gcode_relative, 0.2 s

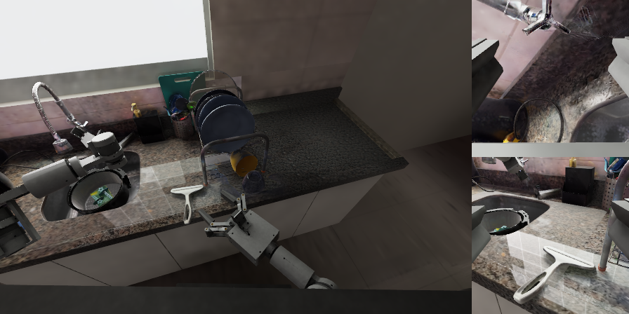R 400 67 221, 67 73 -15, 74 -68 0, 72. L 743 626 163, 64 72 -27, 18 -48 -86, 69. Base. Camera 106 -1 758, 66 0 -75, 1 -100 1

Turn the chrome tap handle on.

T1 G91 G1 X0.0 Y0.0 Z0.0 A0.0 B0.0 C0.0 S74.2
T2 G91 G1 X21.6 Y17.6 Z-1.1 A1.4 B0.0 C0.2 S68.1
M100 (base) 0.0 0.0 -0.1
